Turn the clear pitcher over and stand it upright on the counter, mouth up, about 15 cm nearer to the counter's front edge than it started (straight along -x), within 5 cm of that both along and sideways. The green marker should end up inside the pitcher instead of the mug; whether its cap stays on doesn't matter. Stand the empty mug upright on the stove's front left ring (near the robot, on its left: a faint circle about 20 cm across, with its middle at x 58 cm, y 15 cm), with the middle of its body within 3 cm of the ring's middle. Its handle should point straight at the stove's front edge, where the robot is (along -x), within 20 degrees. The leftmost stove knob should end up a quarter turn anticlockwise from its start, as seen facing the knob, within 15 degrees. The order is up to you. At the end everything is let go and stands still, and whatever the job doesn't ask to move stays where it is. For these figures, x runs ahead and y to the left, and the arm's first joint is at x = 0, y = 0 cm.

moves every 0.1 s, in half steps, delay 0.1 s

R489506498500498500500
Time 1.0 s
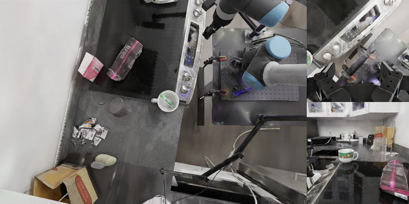C585 R568712348504600497578499563085

R462520489500490500500
R421544471502478501500
R386572444502468501500
R364600413502460501500
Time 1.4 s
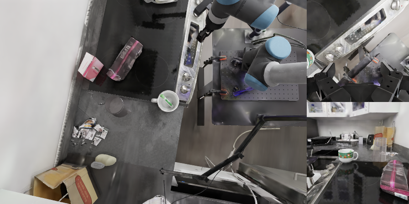C585 R558716344503600498572499569085

R358622378501456503500
R368640345501454503500
R393650323501456503500
R421652316502458501500
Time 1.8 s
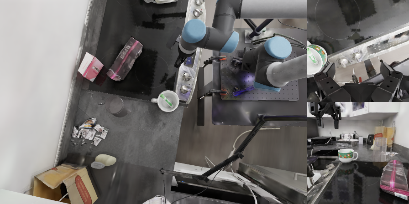C585 R534739321502600499550500586085

R451640329501462503500
R476614361502470501500
R493574411500482500500
R501534460500492500500
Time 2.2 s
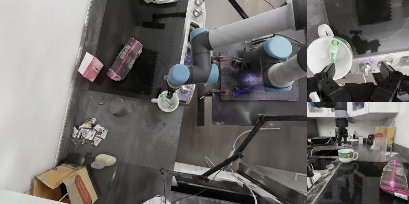C585 R524762293500600500530500595085

R502510489
R503504499
R504504501
R504504501
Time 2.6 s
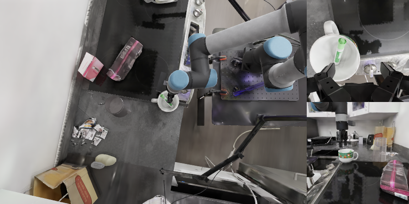C585 R524764290499600500528500596085

R503502499
hold
hold
R502512501500500500460
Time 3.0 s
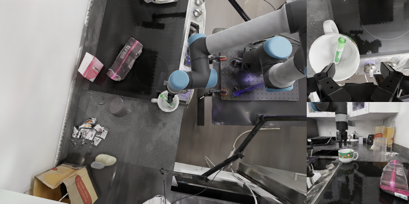C585 R524764290500600500528500596085

R501524503500500500460
R501532503500500500460
R501532503500500500463
R501532503501500498479
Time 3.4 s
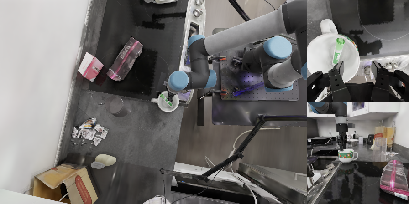C585 R525768290499600500528500596048

R501532503501500498487
R501532503
R499532502
R499532502
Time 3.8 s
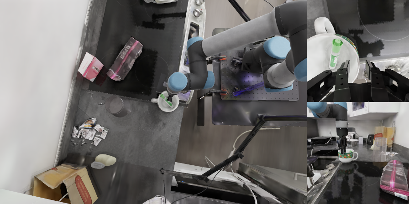C585 R525774290500600500528500596031

R499532502
R502520501
R502512501
R502506501
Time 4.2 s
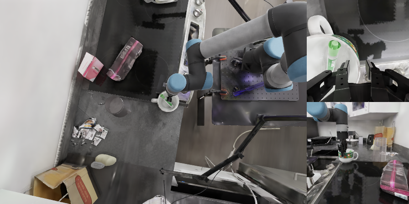C585 R524778290500600500528500596031

R501504503
hold
R502500501500500500469
R500500500500500500469
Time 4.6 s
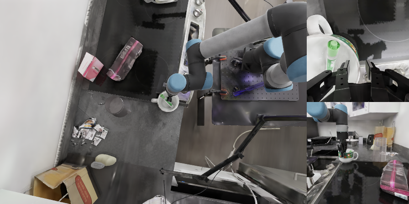C585 R525779290500600500528500596030

R500500500500500500470
R499500502500500500486
R500500500500500500494
R500500500500500500494
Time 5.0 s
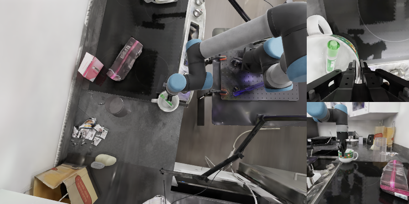C585 R525779290500600500528500596006

R500500500500500500494
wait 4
R496490502500496500494
R494482506500492500494
R485478512500482500494
R480480515500476500494
R478482514499478502494
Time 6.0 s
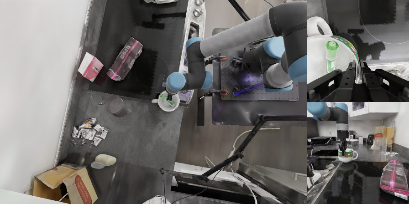C585 R524777291501600500523500597006

R484486509499484502494
R488488507499490502494
R488488507501490503494
R488488507501492503494
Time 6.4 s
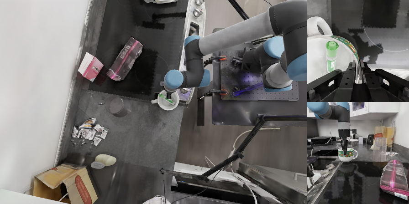C585 R522775293501600500510500599006

R488488504501492503494
R491490503
R491490503500496500494
R491490503500496500494
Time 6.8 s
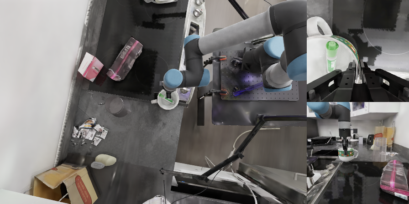C585 R521775294501600500506500600006

R489490505499494502494
R492494504
R492494504499496502494
R493492503500496500494
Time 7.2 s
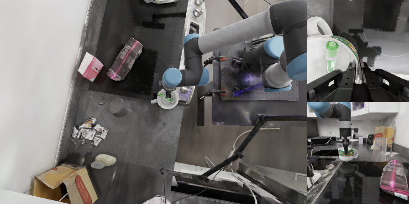C585 R520774295501600500503500600006

R491492503500494500494
R491492503501494503494
R491492503
R492494504499496502494
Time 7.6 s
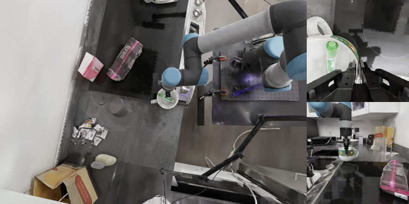C585 R519773295501600500500500600006

R492492504500496500494
R493494503
R494494501
R496496499
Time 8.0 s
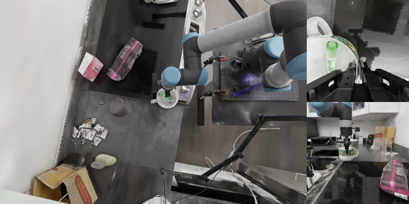C585 R518773296501600500498500600006

R496496499
R496496499
R497498501
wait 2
R497498501500498500494
R497498501500494500494
R496498502500490500494
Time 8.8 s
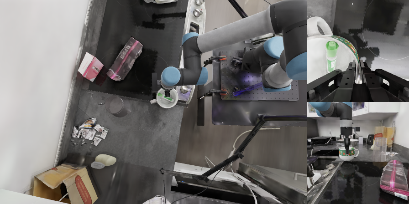C585 R518772296500600500497500600006

R496500502500486500494
R493502503500480500494
R492502504500476500494
R489502505500472500494
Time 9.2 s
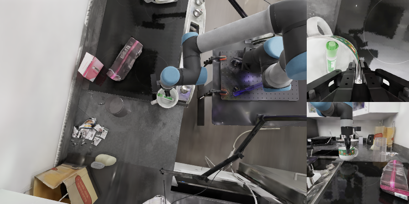C585 R517772296500600500487500599006

R488502507500468500494
R486504507500464500494
R486504507498460499494
R484504506499458497494
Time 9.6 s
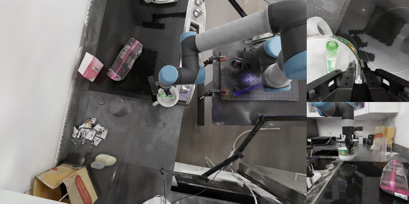C585 R514772297499600500466500594006

R483504508501454498494
R482504509501452498494
R483504510500448500494
R482504509500448500494
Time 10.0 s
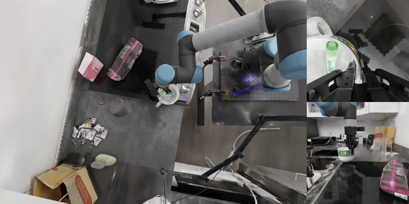C585 R511772298500600500440500580006

R482504509500446500494
R479504510500444500494
R481504511501442498494
R481504511501442498494
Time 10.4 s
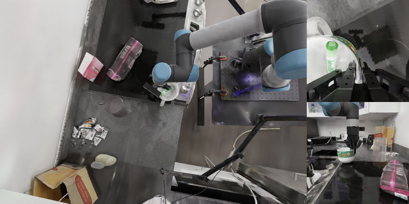C585 R507772300499600500416499554006

R481504511501442498494
R479504513498442499494
R479504513498442499494
R479504513499442497494
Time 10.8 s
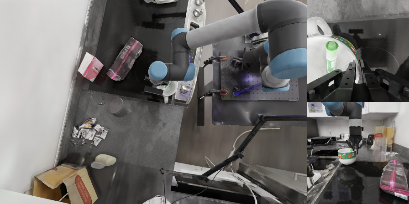C585 R503772302500600500402500520006

R482506512501442498494
R482506512501442498494
R482506512500444500494
R482506512500446500494
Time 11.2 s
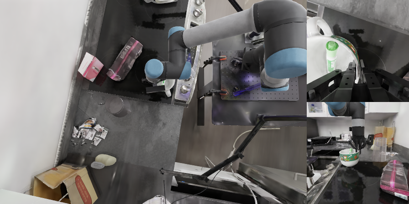C585 R500772304500600500402500483006

R483506510500448500494
R483506510501450498494
R483504510501452498494
R485504512501456498494
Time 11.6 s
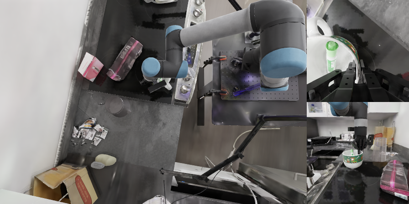C585 R496772305500600500413500451006

R488504511500458500494
R489506509500462500494
R490506508500464500494
R490506508499468497494
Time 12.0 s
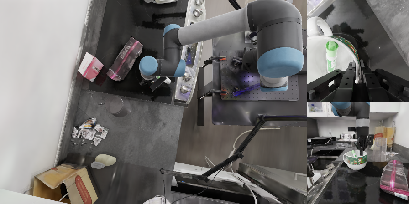C585 R494772307499600500428500430006

R493506507499472497494
R493506507501478498494
R494504506500482500494
R495504504500488500494
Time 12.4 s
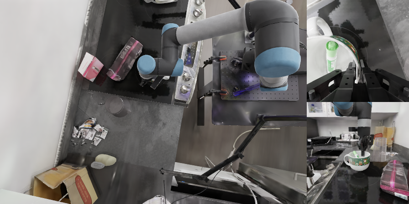C585 R492773308500600500441500419006

R499504502500492500494
R502504501
R502504501
R502504501
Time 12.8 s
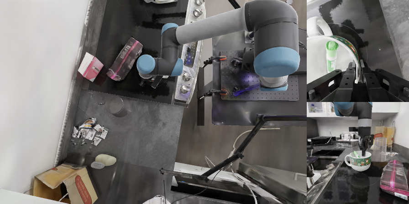C585 R492773308499600500445500416006

R502504501
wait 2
R504512505500488500494
R506520509500474500494
R508524510500468500494
R504522508499474497494
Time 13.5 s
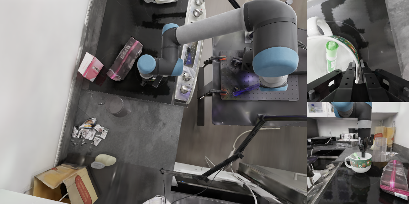C585 R492775309499600500454500411006

R504520505499484497494
R502518504500490500494
R501510503500496500525
R501506503500498500525
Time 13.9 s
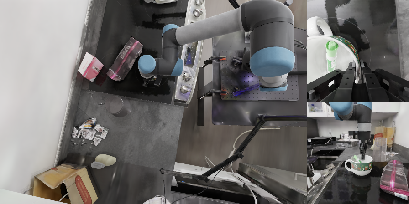C585 R493778310500600500463500407006

R499502502500500500525
R500502500500500500514
hold
hold
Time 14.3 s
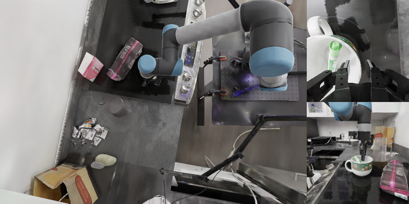C585 R493779310500600500464500407031

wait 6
R502490501
R502478501
R500468500
R497464501
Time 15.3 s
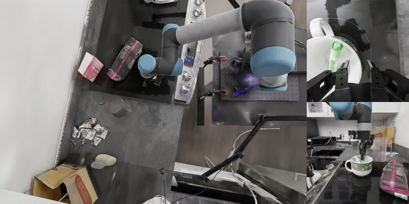C585 R493777310501600500464500407031

R497464501
R497462501
R497462501
R496460499
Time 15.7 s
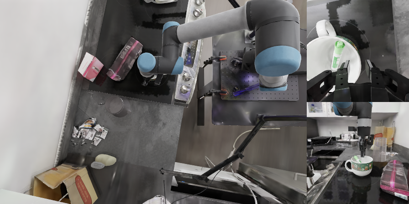C585 R493772310501600500464500407031

R497472501
R497482501
R498492499
R498492499
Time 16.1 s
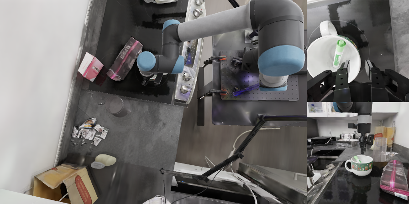C585 R493769310501600500464500407031

R497492501
R497494501
hold
hold
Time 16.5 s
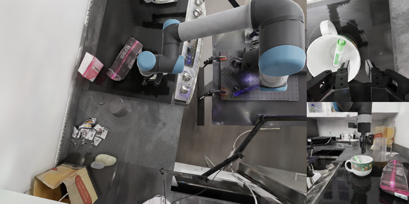C585 R493768310500600500464500407031

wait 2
R497500498499498502500
R487500494495492504500
R473500486489486505500
R459502479486478507500
R444502472481470511500
R432502468477462516500
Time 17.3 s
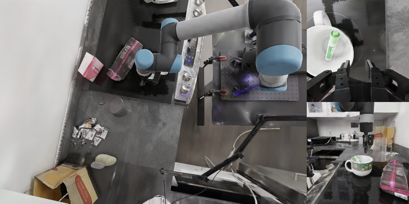C585 R487767307497600493474492404031

R421500466475456519500
R415498464474452524500
R411494464473450530500
R409488463474448535500
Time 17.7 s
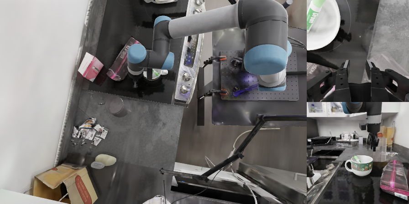C585 R473765301487596475504475403031

R410484466476446539500
R410480468478444543500
R413478472479446546500
R418474476482448548500
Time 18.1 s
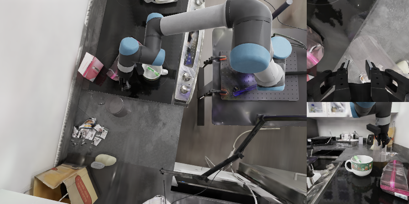C585 R456761294476586454544468416031

R426472481485452548500
R434472484486454549500
R443474488487460547500
R451476491490464544500
